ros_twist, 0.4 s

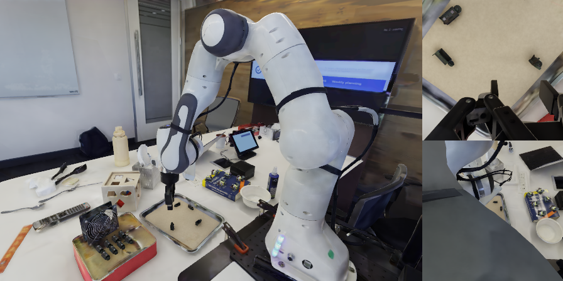R 479 75 103, -3 -2 -100, -75 66 0, 52. Camera -131 487 664, 65 -68 -35, -70 -71 6

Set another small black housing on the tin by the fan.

twist: {linear: {x: 0.017, y: -0.130, z: -0.038}, angular: {x: 0.00, y: 0.00, z: 0.49}}
gripper: {position: 0.052}
